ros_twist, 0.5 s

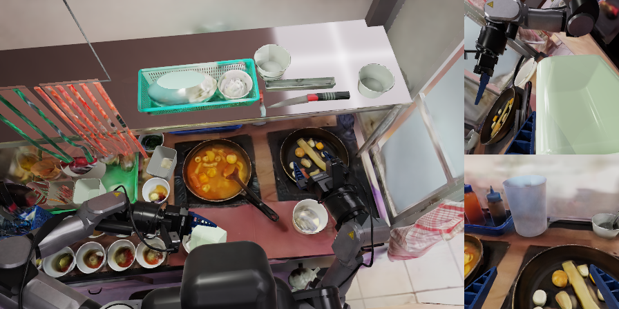R 434 -312 148, 91 27 -31, 27 -96 -5, 101. L 255 12 140, -21 -96 -20, -65 29 -71, 8. Camera 49 -47 1089, 41 -2 -91, -9 -100 -2

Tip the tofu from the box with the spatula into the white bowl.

right_twist: {linear: {x: 0.000, y: 0.000, z: 0.000}, angular: {x: 0.00, y: 0.00, z: 0.00}}
right_gripper: {position: 0.101}
left_twist: {linear: {x: -0.028, y: -0.028, z: 0.012}, angular: {x: 0.53, y: -0.34, z: -0.35}}
left_gripper: {position: 0.002}
